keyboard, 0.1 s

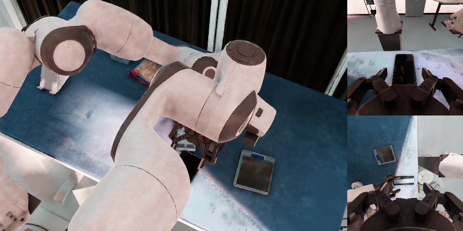R 114 893 493, -4 100 -1, -51 -3 -86, 85. L 40 1135 578, -41 58 -70, -87 0 50, 85. Camera 1193, 0 84 54, 100 0 0

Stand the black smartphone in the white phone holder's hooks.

L> a1 f1 s1
